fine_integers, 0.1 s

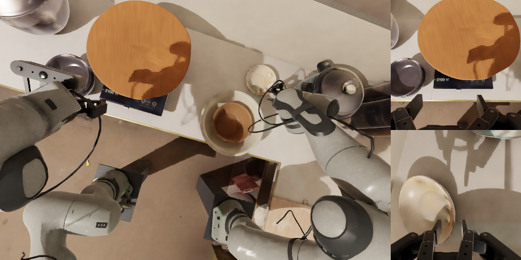R 649 -332 76, 32 21 -92, -79 -48 -39, 38. L 346 358 384, 46 0 -89, 0 -100 0, 88. Camera 290 83 932, 9 -10 -99, 27 -96 12
64908,-33222,7621,-24259,13549,-2591,3774,34641,35819,38391,30515,-70,7441,8820

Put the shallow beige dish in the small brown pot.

65471,-33086,4863,-24251,13536,-2629,3828,34640,35819,38390,30515,-69,7440,8820
